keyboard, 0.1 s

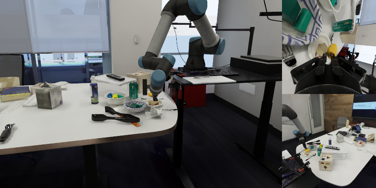R 83 398 1306, -1 58 82, -1 -82 58, 14. Camera 478, 0 29 96, 100 1 0

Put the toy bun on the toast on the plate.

> f5 s2 x14
